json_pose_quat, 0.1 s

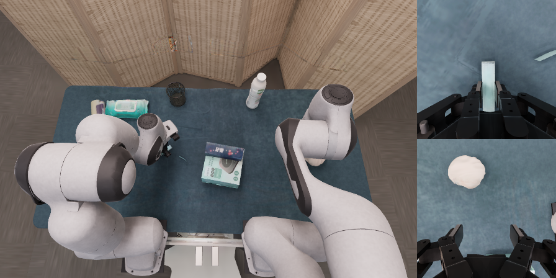R 317 -355 290, -2 -13 -99, -98 18 0, 66. L 371 197 21, 0 0 -100, -79 -61 0, 17. Camera 28 -9 1103, 35 0 -94, 1 -100 1
{"right": {"position": [0.317, -0.355, 0.290], "rotation": [0.051, 0.639, -0.766, 0.045], "gripper": 0.066}, "left": {"position": [0.371, 0.197, 0.021], "rotation": [0.001, 0.896, -0.443, 0.000], "gripper": 0.017}}

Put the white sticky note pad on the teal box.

{"right": {"rotation": [0.052, 0.640, -0.766, 0.044]}, "left": {"position": [0.371, 0.197, 0.024], "gripper": 0.000}}
